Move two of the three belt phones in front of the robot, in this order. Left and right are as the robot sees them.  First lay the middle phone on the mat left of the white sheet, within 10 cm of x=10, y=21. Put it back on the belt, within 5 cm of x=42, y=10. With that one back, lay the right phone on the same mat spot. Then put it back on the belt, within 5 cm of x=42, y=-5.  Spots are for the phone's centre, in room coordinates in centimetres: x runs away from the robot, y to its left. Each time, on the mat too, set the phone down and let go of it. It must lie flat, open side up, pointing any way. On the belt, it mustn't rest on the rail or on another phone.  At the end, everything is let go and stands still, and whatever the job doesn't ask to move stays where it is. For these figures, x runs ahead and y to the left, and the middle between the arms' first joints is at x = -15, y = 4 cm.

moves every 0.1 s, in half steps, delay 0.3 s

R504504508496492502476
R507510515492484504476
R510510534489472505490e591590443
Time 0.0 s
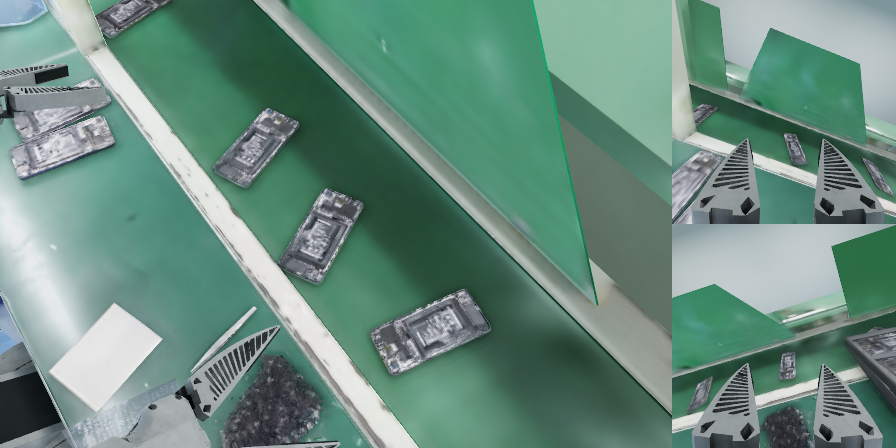C558 R490658300575538554547527416119e347618234 L409659410574539554566467433119e286610304

R513512544485464504500e631610435
R515516551479462505500
R516516556481464506500
R517514562480464503500e694578478
R516514563478464504500e703554486
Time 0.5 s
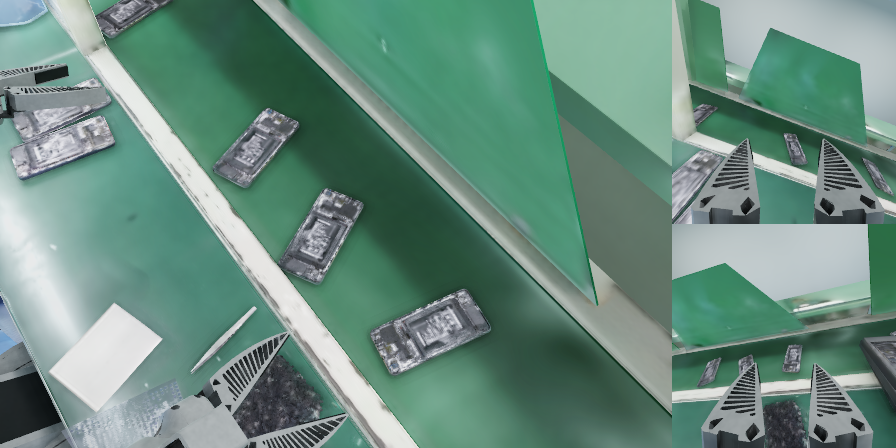C558 R492664306559550564563521425094e368634226 L409659410574539554566467433119e286610304

R518518560474468501500
R521516562473470500500
R517520565473474500500e696454472
R521522560471478499500e684446498
R527514559475482497500
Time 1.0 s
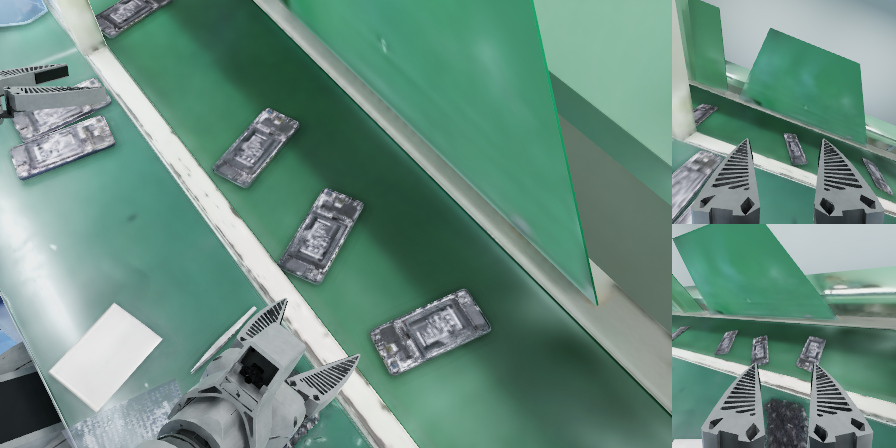C558 R492669321538563568580514442094e410647222 L409659410574539554566467433119e286610304

R527506562478486496500
R522502568480490498500e640424535
R530498568482494497500e632420543
R537494564484498495500
R530490571485500497500
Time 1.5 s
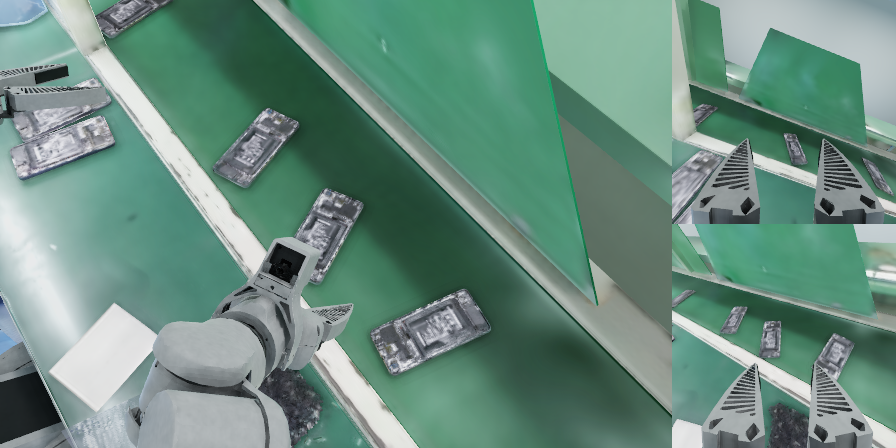C558 R489678338521579557590507457094e449637225 L409659410574539554566467433119e286610304

R520490581487500498500e587442591
R513494584487500501500e592412581
R526488580488504499500e585402584
R527484586488506499500
R520486591490506500500
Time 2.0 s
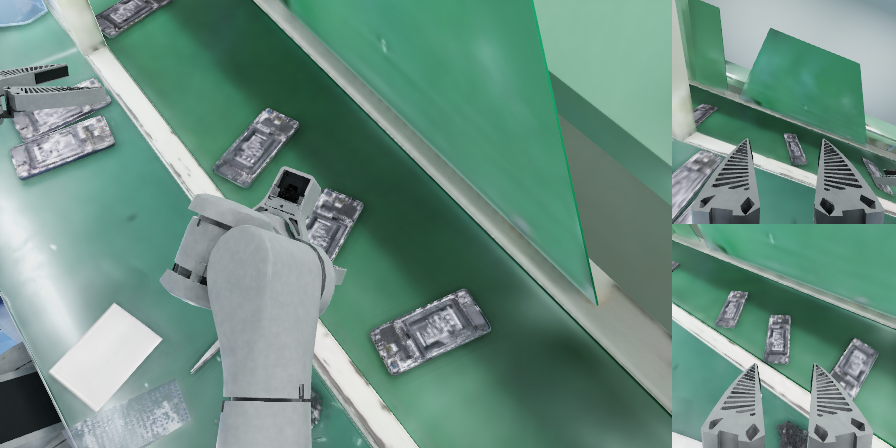C558 R487686353516590541592502460094e473623245 L409659410574539554566467433119e286610304

R509500586492506501500
R509520566
R507536542e503486540
R503538520e506484519
R514518522
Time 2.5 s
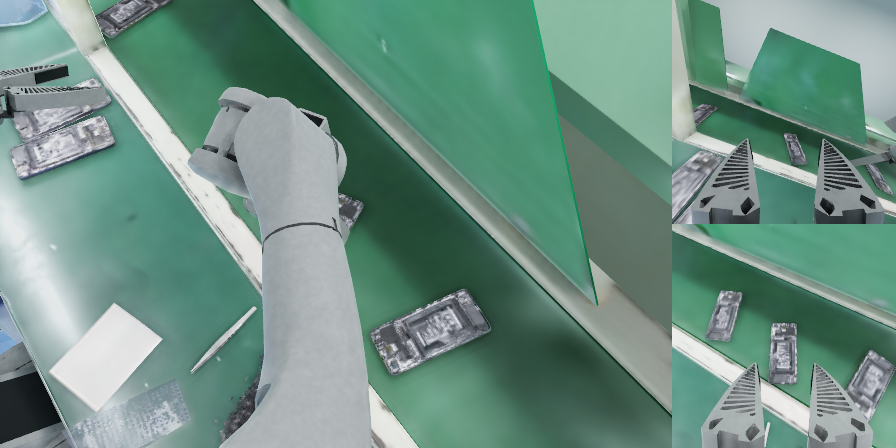C558 R490690371515594531590500456094e484609264 L409659410574539554566467433119e286610304

R511522518
R505526511
R498526506e503490510
R499522504e506484509
R511502513
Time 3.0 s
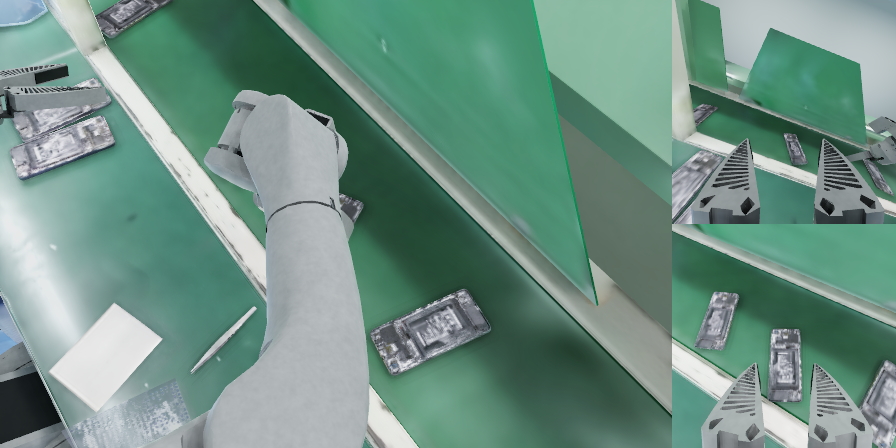C558 R491697375516594531590500456094e484608269 L409659410574539554566467433119e286610304

R509502509
R504508505
R502510504e504488508
R500512503e504486508
R507502510
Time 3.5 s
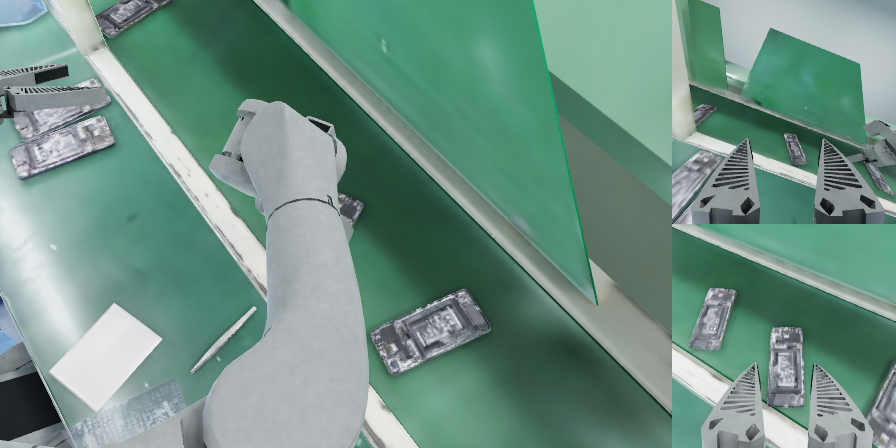C558 R492701375515594531590500456094e484607270 L409659410574539554566467433119e286610304

R504502508
R502504504
hold
hold
hold
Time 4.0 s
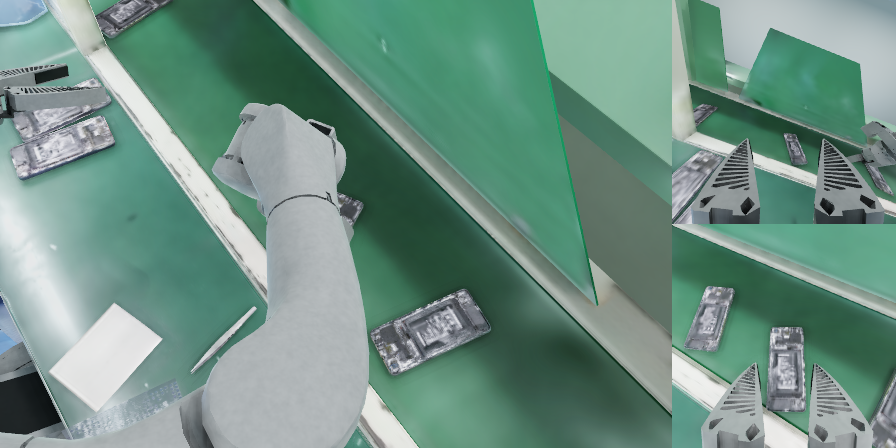C558 R492703376515594531590500456094e484606271 L409659410574539554566467433119e286610304

R503510502
R506516505
R505520504499502502500
R502518501
R500514500
R499514502
R499514502e503492507
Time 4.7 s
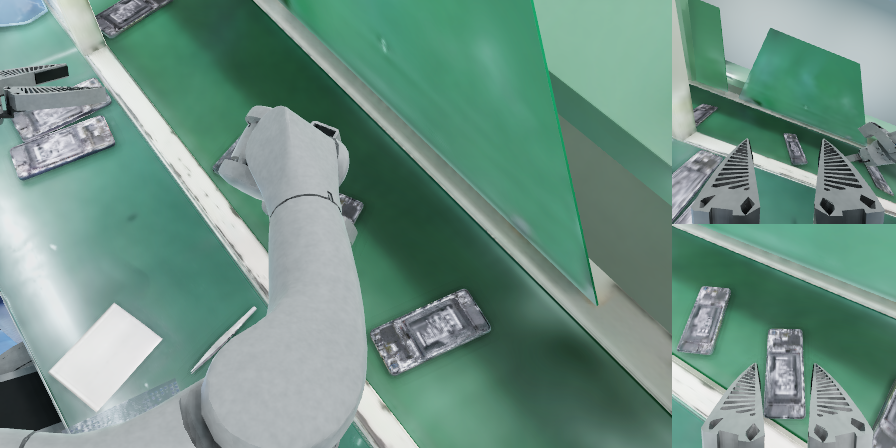C558 R493706377515594531589500455094e484607273 L409659410574539554566467433119e286610304

R499514502e503492507
R506502509
R501500506
hold
hold
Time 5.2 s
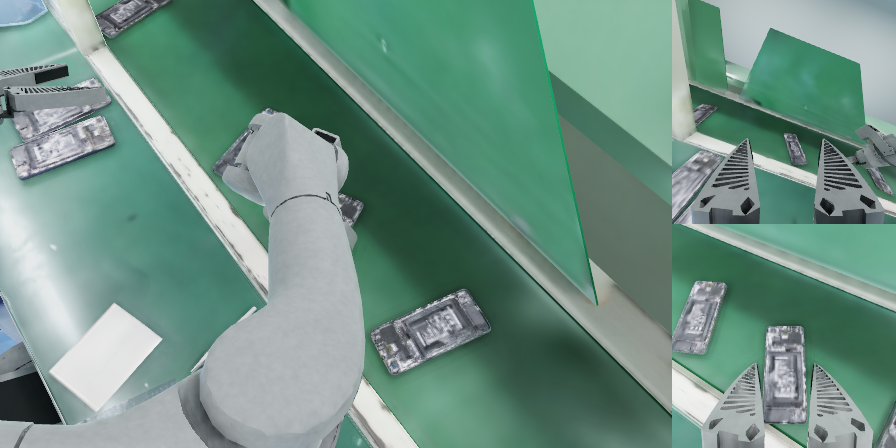C558 R493709377515594531589500455094e484606274 L409659410574539554566467433119e286610304

hold
R500500500500500497460
R500500500500500497460
R499500502500500500460
R500500500500500500466
R500500500500500500466
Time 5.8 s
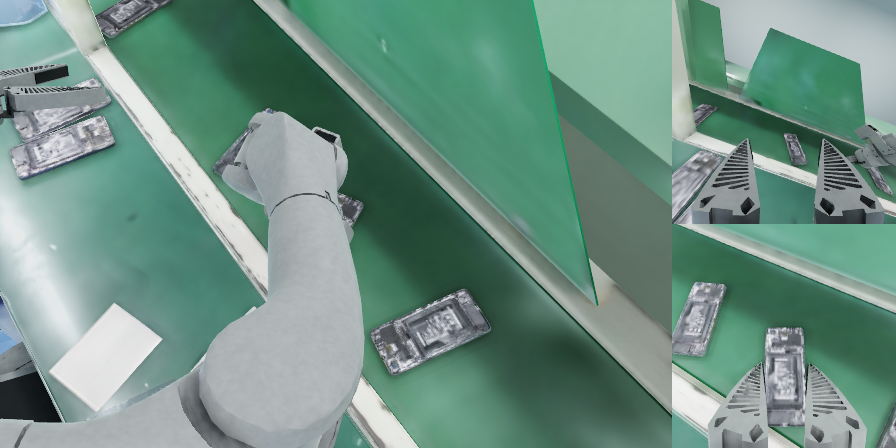C558 R493709378516594531589500455071e484606274 L409659410574539554566467433119e286610304

R500500500500500500466
R502486501
R503472502
R502450501
R500438503
R496444502
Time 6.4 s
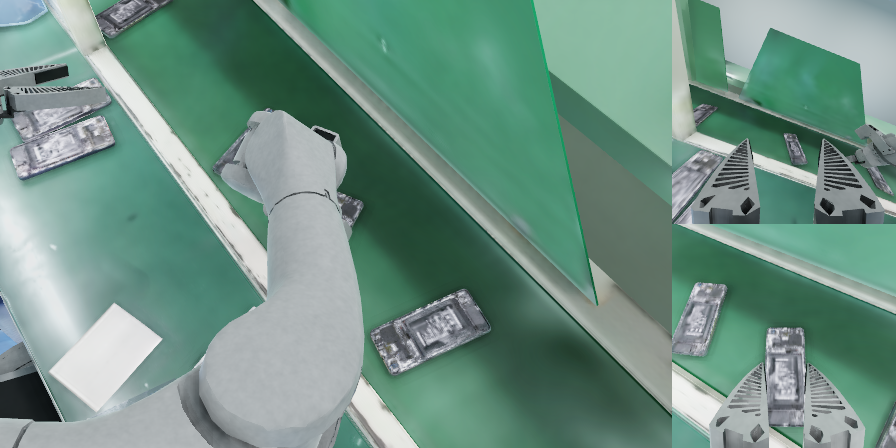C558 R493707378516594530589500455071e484605274 L409659410574539554566467433119e286610304

R492454501
R493474500
R499488502e504484501
R500494500e504486501
R499492504
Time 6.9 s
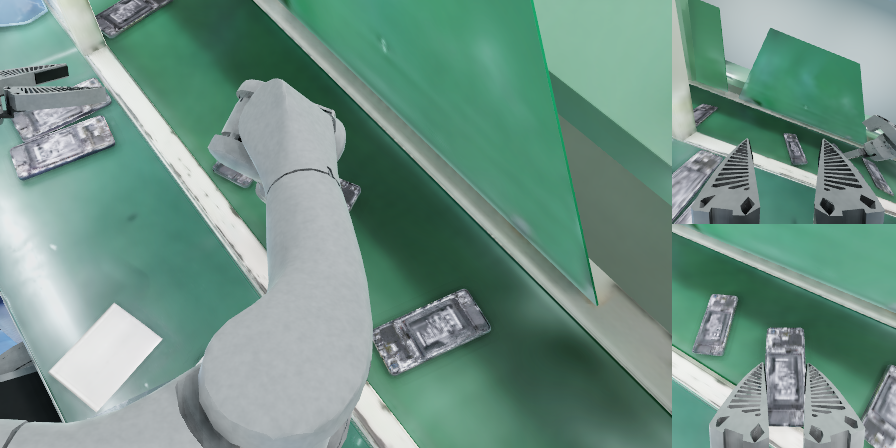C558 R492697378516594530589500455071e486601274 L409659410574539554566467433119e286610304

R498494503
R496498502
hold
hold
hold
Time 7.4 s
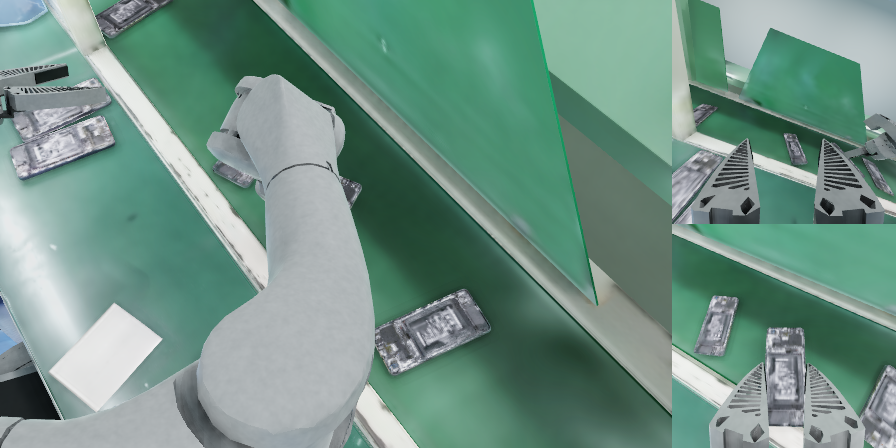C558 R492696378516594530589499455071e487599273 L409659410574539554566467433119e286610304

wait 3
R487500498500494500490
R472500497500488500490
R455502494498478499490
R443502493498472499490
R436500493500470500490
R433500493500470500490
R435500490498470499490
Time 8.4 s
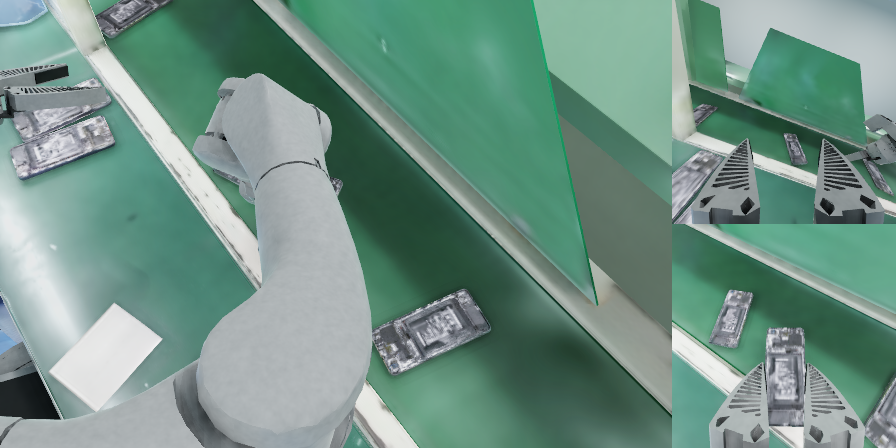C558 R482696378511594532594500467071e487599273 L409659410574539554566467433119e286610304

R436500493500470497490
R435500495500470497490
R433502493498468499490
R433500493498468499490
R433500493498470499490
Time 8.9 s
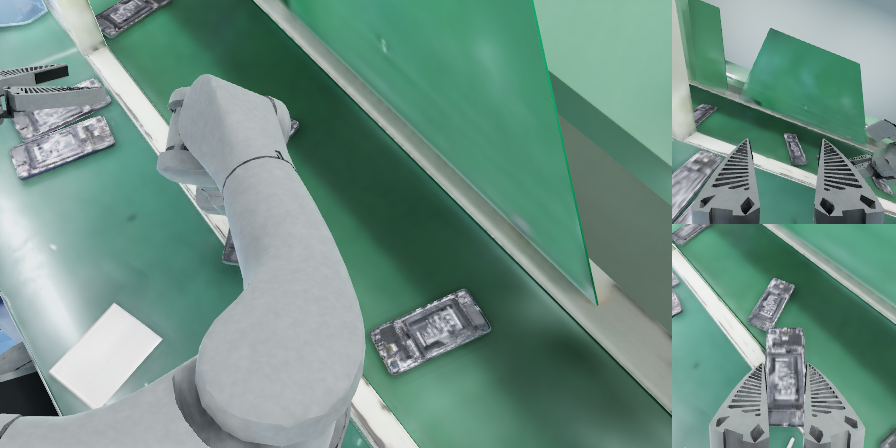C558 R465695377502594535600500492071e487598274 L409659410574539554566467433119e286610304

R435500495501470498490
R435502495501468498490
R433504491498470499490
R433504491498470499490
R435504495500468497490
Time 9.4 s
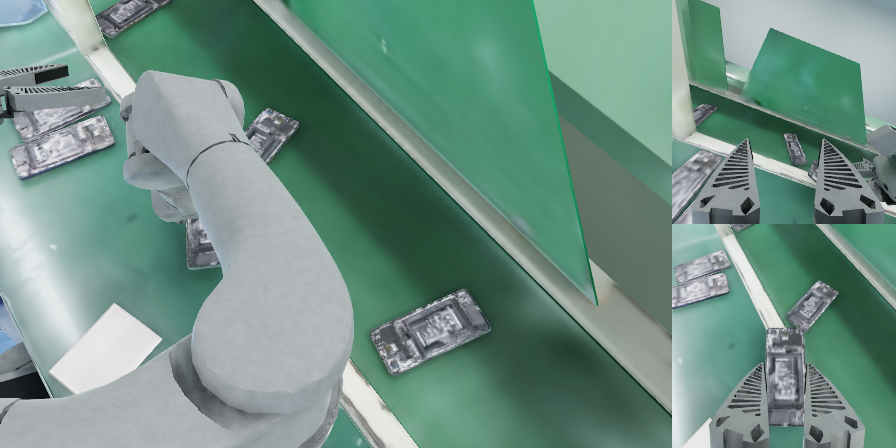C558 R447695376493594534598500519071e486598279 L409659410574539554566467433119e286610304

R435506495498468499490
R433508493500470500490
R435512495501470498490
R436524493500472497490
R437532491498474499490
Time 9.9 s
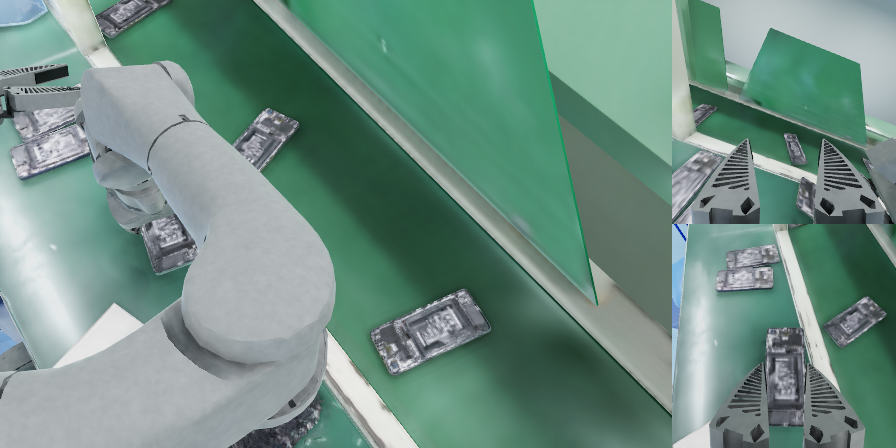C558 R432696375485594531591500542071e484598285 L409659410574539554566467433119e286610304

R457538494497486500490
R477540498
R492532501
R499522502
R502512501501500498525
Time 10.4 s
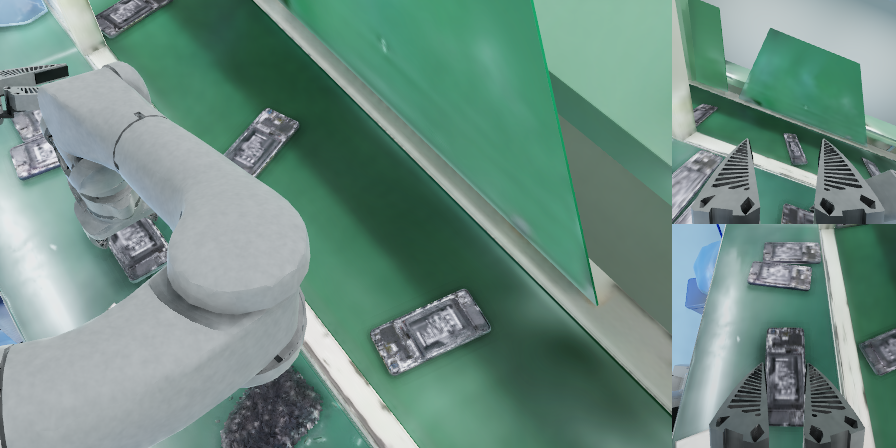C558 R418702374480594527581500558071e481601291 L409659410574539554566467433119e286610304

R500506500501500498525
R500504500500500500522
R500504500
R501504498
R504504501
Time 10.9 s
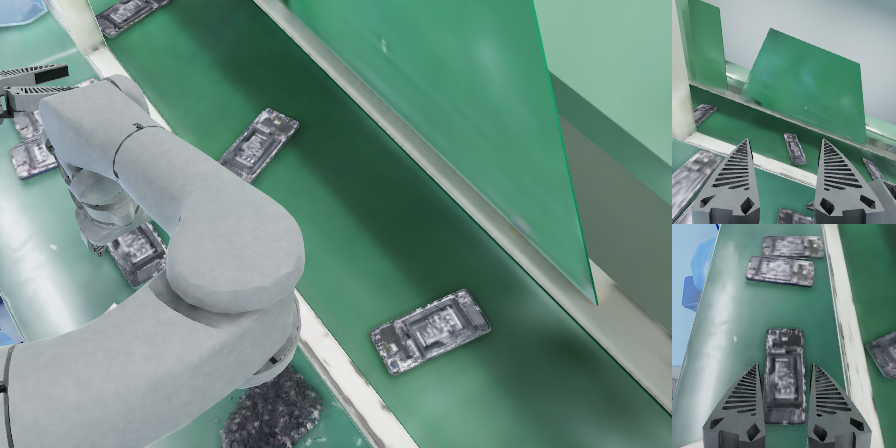C558 R417705374480594528581500558093e480603291 L409659410574539554566467433119e286610304

hold
R504490495
R506478492
R511458488
R517446487
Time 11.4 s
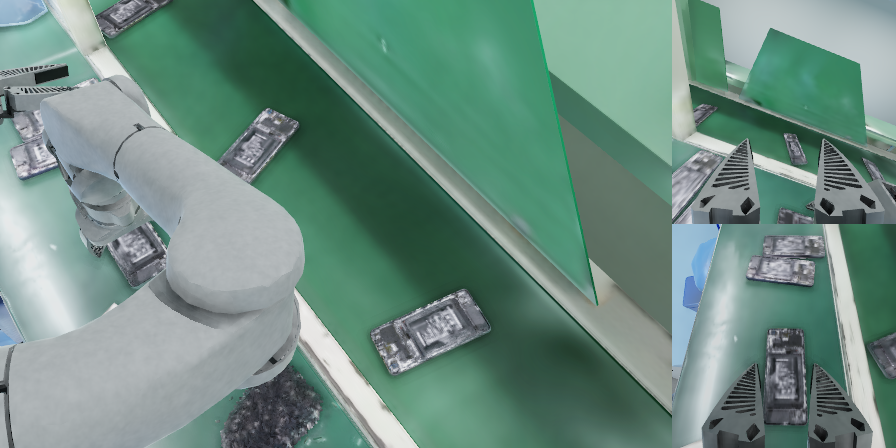C558 R417705374480594528581500558093e480602291 L409659410574539554566467433119e286610304

R517456490
R515470493
R507492497
R503508502
R501514506
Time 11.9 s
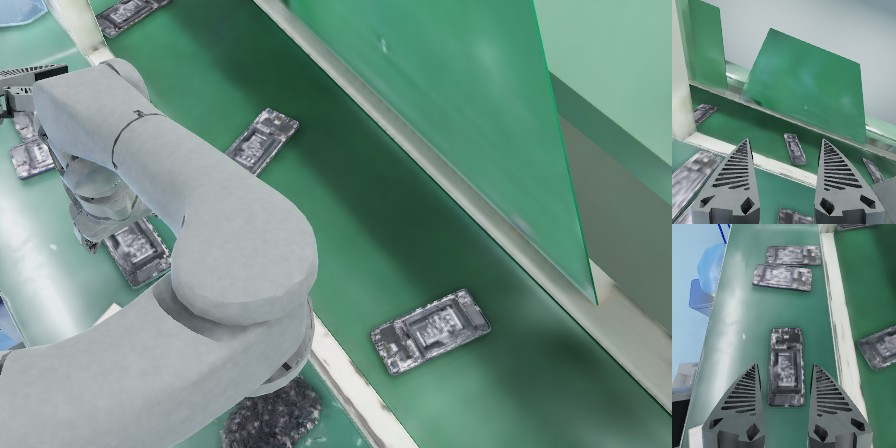C558 R419696371480594527581500558093e482599289 L409659410574539554566467433119e286610304

R496516505e499498504
R495514504e499496504
R500506507
R500506507
R499504504
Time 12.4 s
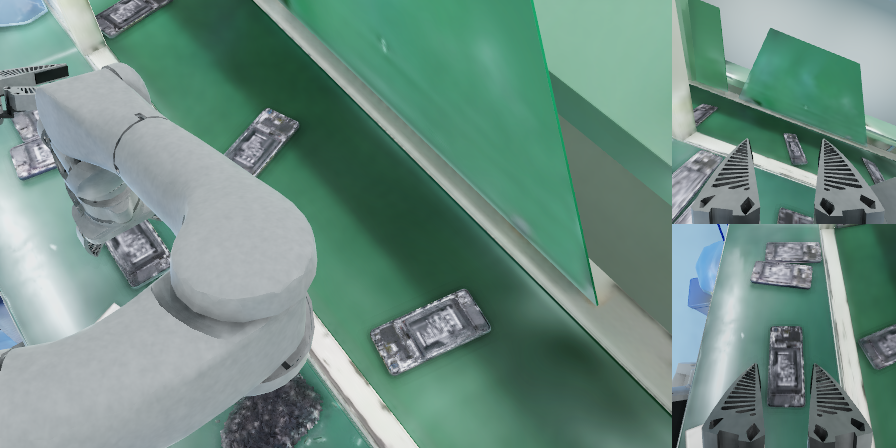C558 R419699371480594527581500558093e482599289 L409659410574539554566467433119e286610304

R499506502
R499510502
R496508502
R497504500
hold
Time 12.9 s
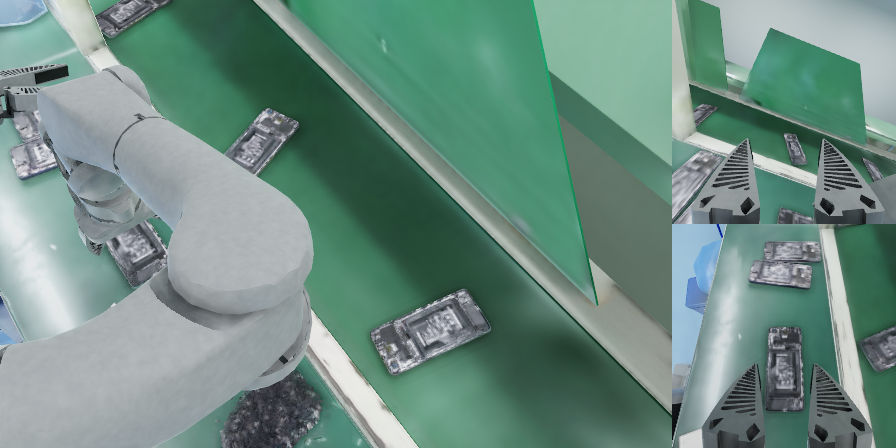C558 R419701373480594528581500558093e482599290 L409659410574539554566467433119e286610304

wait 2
R499508502
R496514505
R494518505
R494520505
R495516504
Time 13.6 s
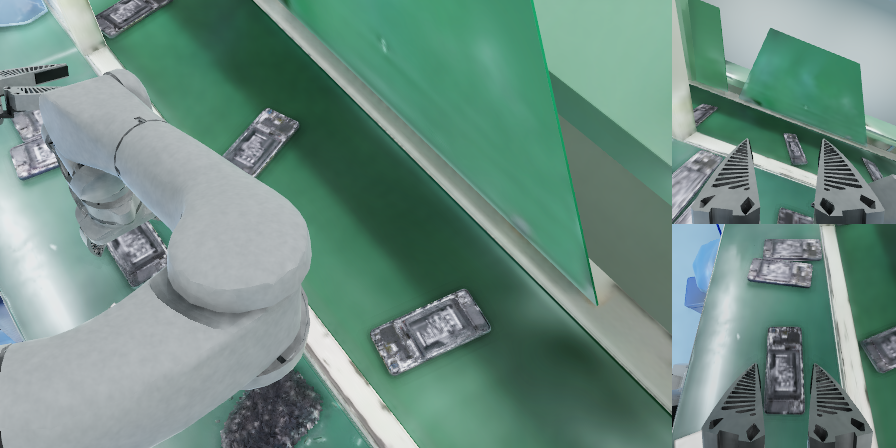C558 R419703373480594528581500558093e481600290 L409659410574539554566467433119e286610304

R495510504
R496504502502500501460
R497502500502500501460
R500500497500500500461
R501500498500500500466
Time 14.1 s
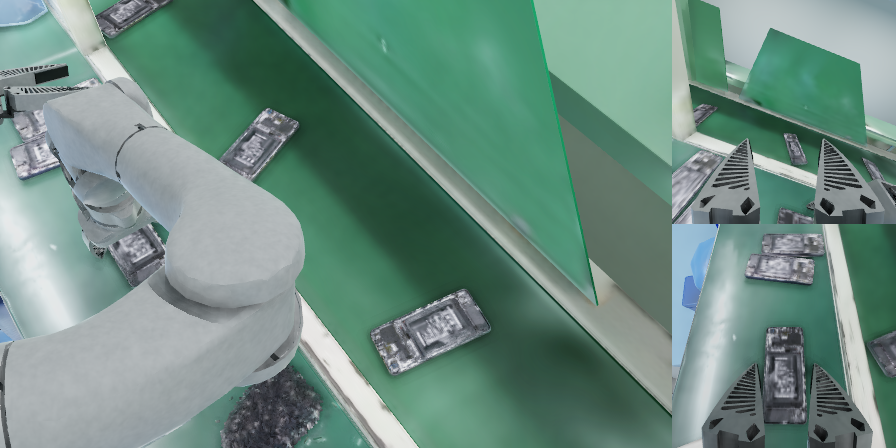C558 R418706374480594528581500558084e480602291 L409659410574539554566467433119e286610304

R501500498500500500466
R501502498500500500466
R503486500
R504470501
R511450505
R517440510
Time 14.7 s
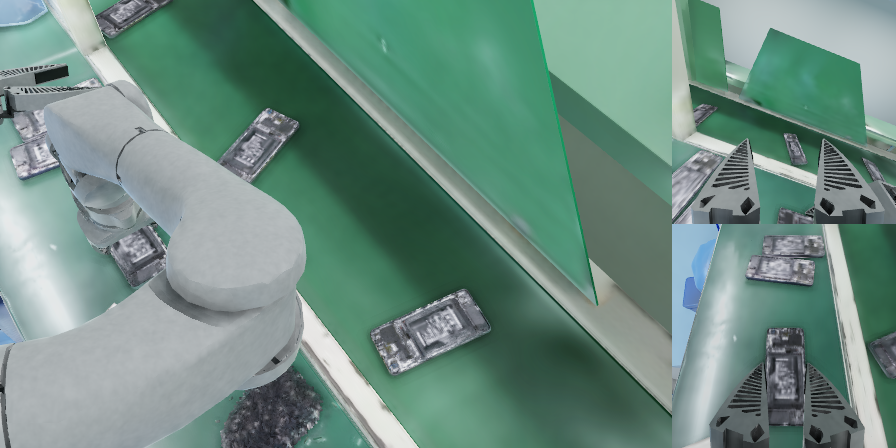C558 R418706374480594528581500558070e481601291 L409659410574539554566467433119e286610304

R520446510
R521454508
R514472505
R505486504
R499494502
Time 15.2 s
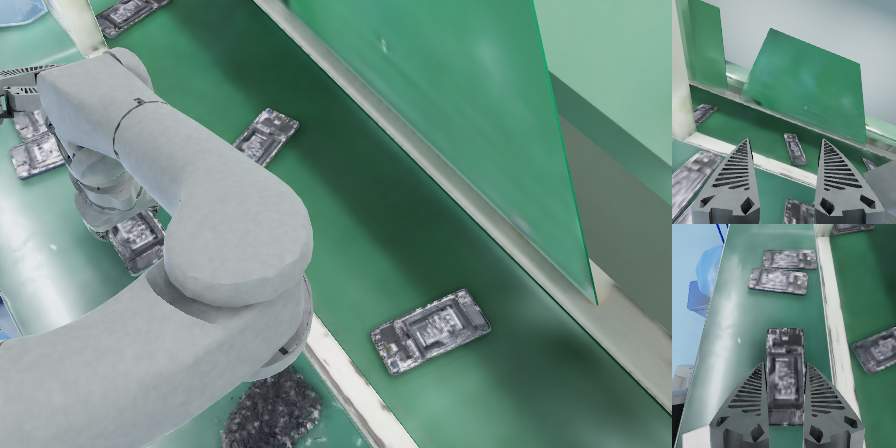C558 R421695375480594528581500558070e482596291 L409659410574539554566467433119e286610304

R499494502
R499494502
R499494502
R499494502
hold
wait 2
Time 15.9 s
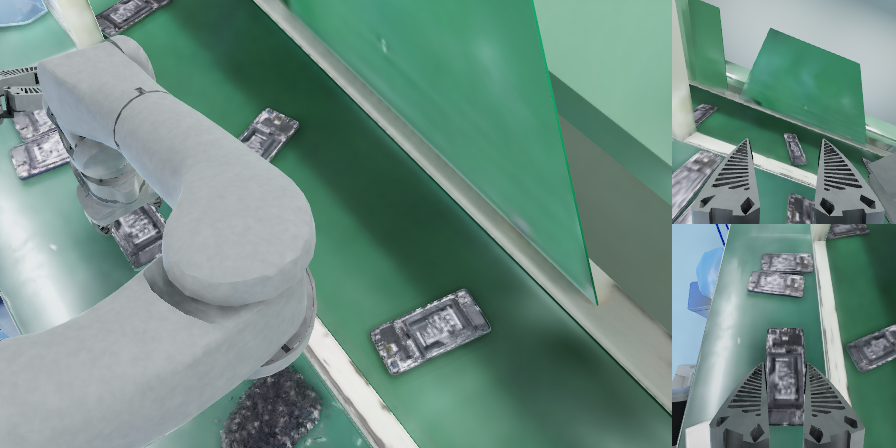C558 R422693375480594528581500558070e483594291 L409659410574539554566467433119e286610304

hold
R515500506500508500490
R529500511500514500490
R553502519501524498490
R565502523500530500490
R570502526500532500490
R572502527500532500490
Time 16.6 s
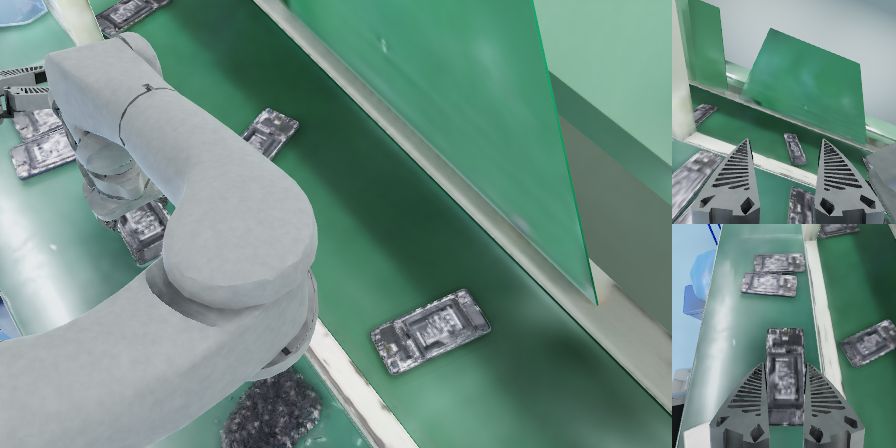C558 R427693377483594530586500551070e483594290 L409659410574539554566467433119e286610304

R569504528500532500490
R572504527500532500490
R570502526502532501490
R572502527503532500490
R570504526501532498490
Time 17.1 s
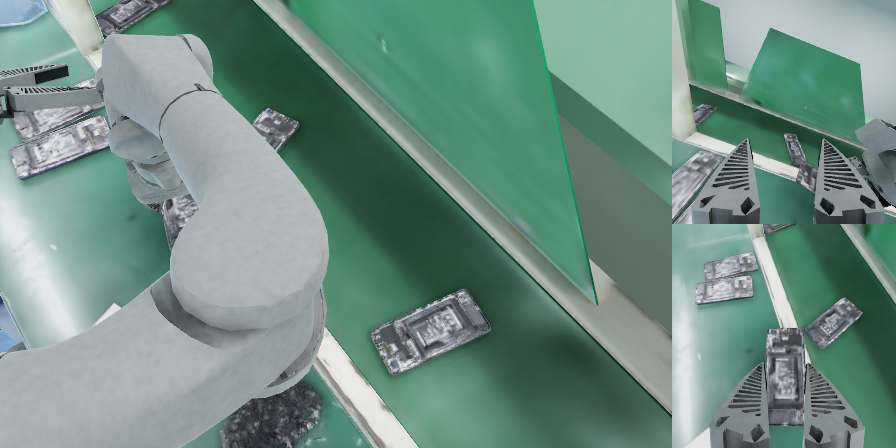C558 R444693384492594532597500526070e484595288 L409659410574539554566467433119e286610304

R570504526500532500490e493522503
R567504527500532500490e491524506
R564514517499532502490
R565514523500532500490
R568514525500532500490
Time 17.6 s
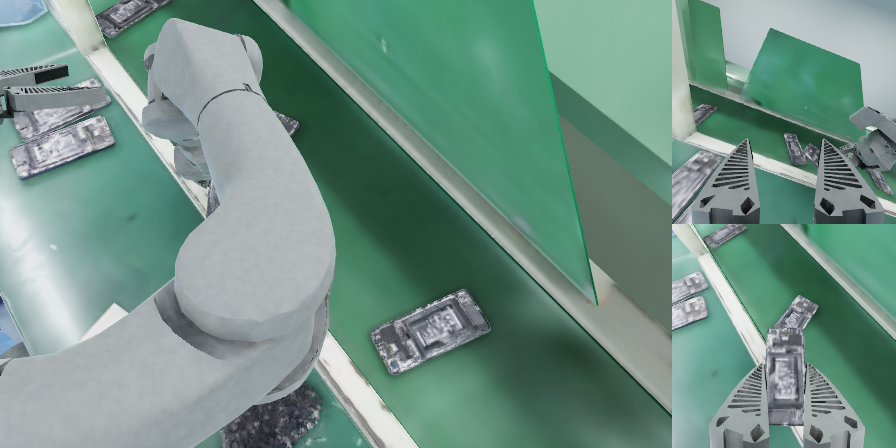C558 R462692390502594534600499498070e483597288 L409659410574539554566467433119e286610304

R564520524500532500490
R562526523500532500490
R554540522500530500490
R548550520500528500490
R527554510500516500490
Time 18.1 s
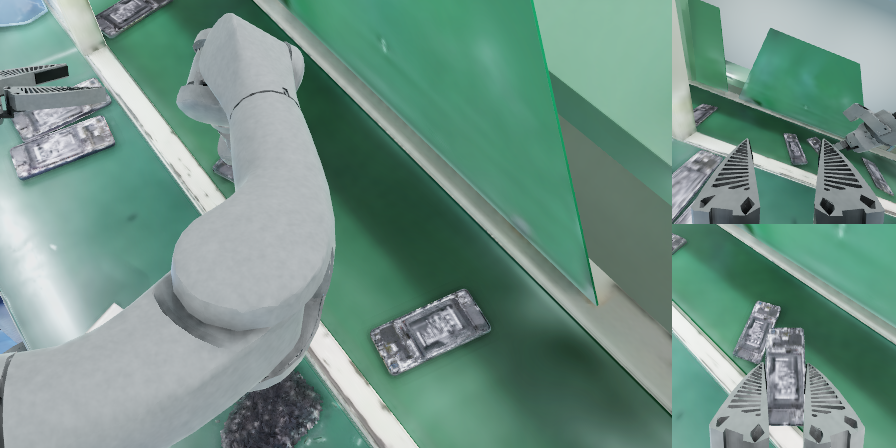C558 R479696396511594532595499470070e481601291 L409659410574539554566467433119e286610304

R512554501
R505542496
R502530497
R502518497500500500525
R501512496500500500525
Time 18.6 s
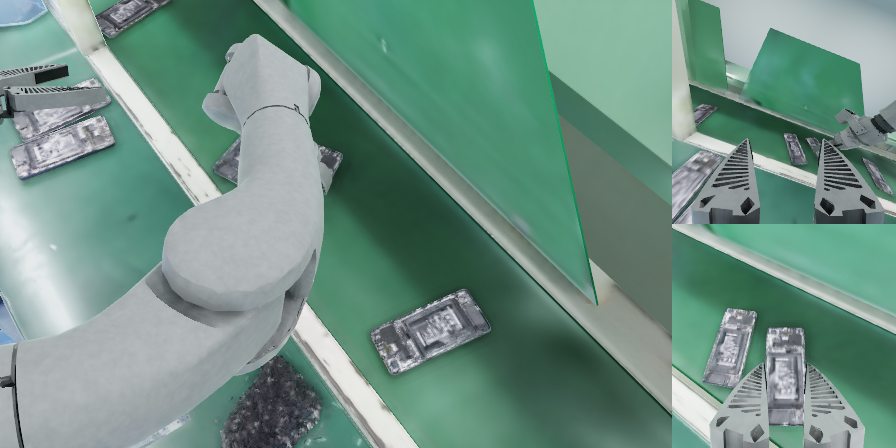C558 R486706399514594531591500459070e477605295 L409659410574539554566467433119e286610304

R504508495498500499523
R505508494498500499505
R504508495
R502508494
R502506494
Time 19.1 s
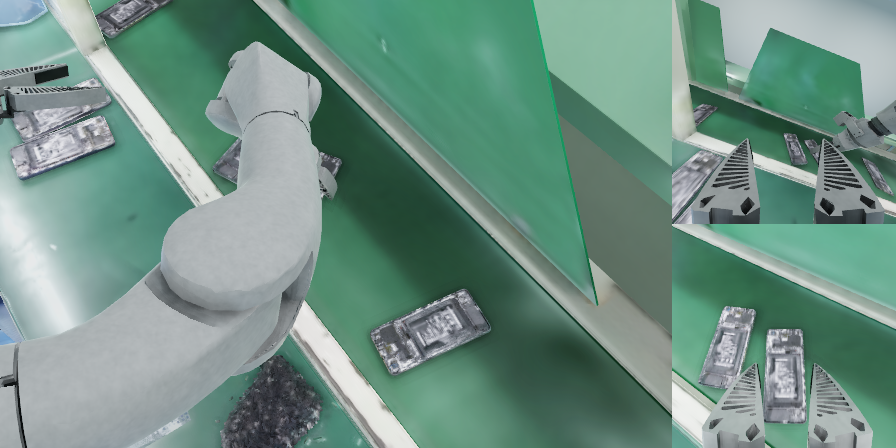C558 R485707399514594532591501459094e477606295 L409659410574539554566467433119e286610304

R499490492
R498474489
R493450485
R495432484
R498440486
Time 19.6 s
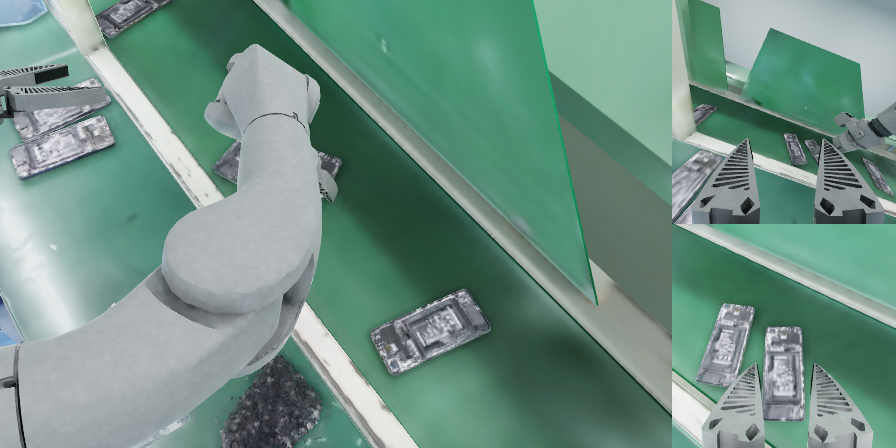C558 R485706397514594531591500459094e478606294 L409659410574539554566467433119e286610304

R500452490
R500470497
R502484501
R500492503
R500492503
